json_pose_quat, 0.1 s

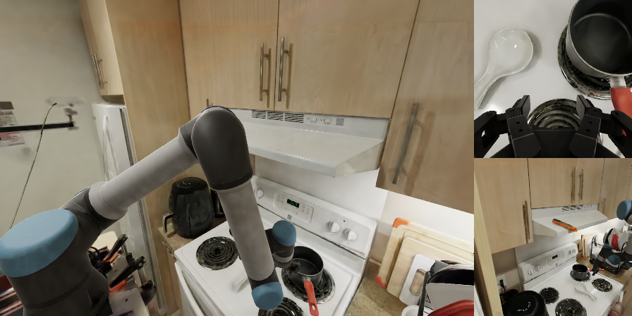R 602 -172 143, 26 19 -95, 56 -83 -1, 59. Camera 85 -496 836, 63 70 -33, 74 -67 -2
{"arm": {"position": [0.602, -0.172, 0.143], "rotation": [0.052, -0.943, -0.288, -0.156], "gripper": 0.059}}

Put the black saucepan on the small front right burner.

{"arm": {"position": [0.640, -0.264, 0.143], "rotation": [0.059, -0.928, -0.330, -0.165]}}
